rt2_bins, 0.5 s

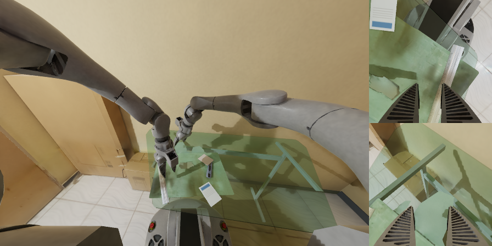R 508 66 60, 34 25 -91, 60 -80 0, 74. L 251 110 66, 0 -5 -100, -59 81 -4, 49. Base. Camera -119 24 602, 86 0 -51, 0 -100 0

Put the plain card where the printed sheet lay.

0 128 128 128 128 128 128 95 139 150 127 132 127 91 149 128 128 128
